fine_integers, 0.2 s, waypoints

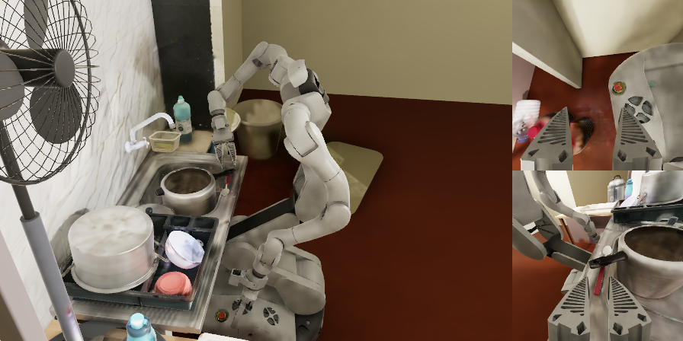R 136 -221 48, -22 76 -61, 97 18 -13, 48. L 74 326 -334, 37 10 -92, -14 -98 -17, 119. Base. Camera -33 1521 1206, 2 -83 -56, -100 -2 0
13550,-22060,4756,-15271,-17227,-5942,4772,7430,32590,-33365,-29418,2595,-5498,11864,0,0,0

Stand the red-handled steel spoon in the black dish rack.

13443,-21908,4464,-15271,-17227,-5942,4727,7451,32609,-33360,-29419,2595,-5527,11865,0,0,0
